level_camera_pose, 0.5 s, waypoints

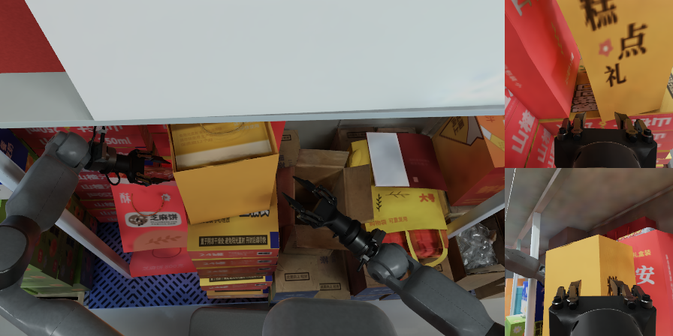R 114 967 414, -80 -27 53, 56 0 83, 52. L -223 1132 530, 75 65 15, 3 18 -98, 52. Camera 1077, 2 90 43, 100 -2 0
R529742354420473553556500583052 L444783383575565515503518402052

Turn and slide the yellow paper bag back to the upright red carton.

L450779383563577493471515405052
